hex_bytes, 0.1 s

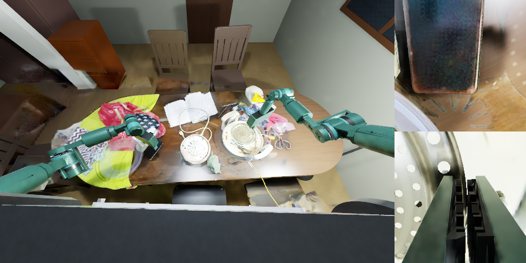R 378 802 485, 0 100 -2, 87 0 50, 4. L -320 807 356, 0 100 0, 88 0 -48, 79. Base. Camera 916, -1 87 49, 100 1 0

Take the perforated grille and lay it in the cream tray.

7B58449348157D27D8FFF8067C38477F180083D010800800800
